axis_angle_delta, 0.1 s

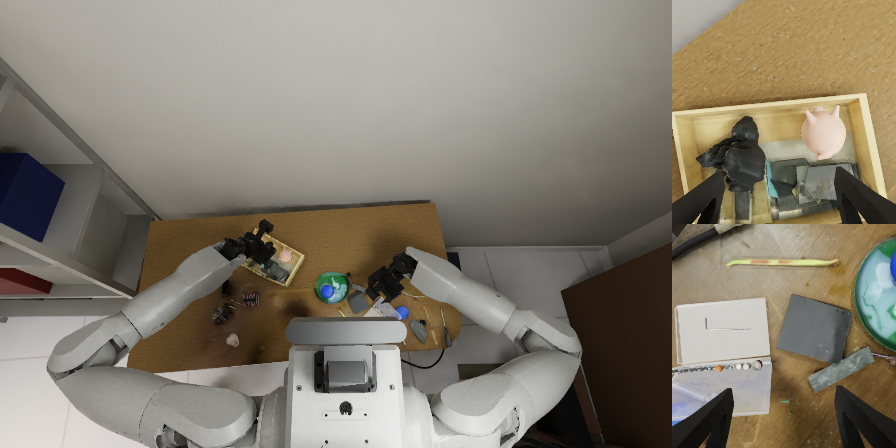R 369 -143 99, -28 36 -89, 79 62 0, 63. L 538 247 144, 41 -32 -86, -60 -80 1, 69. Camera 67 21 1315, 43 -2 -90, -3 -100 1

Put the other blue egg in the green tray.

right position: -1.0 -4.0 -0.1; rotation: 0.49 0.70 -0.52 2.0; gripper: 6.3
left position: 0.1 2.3 0.2; rotation: -0.22 -0.96 0.16 0.6; gripper: 7.0
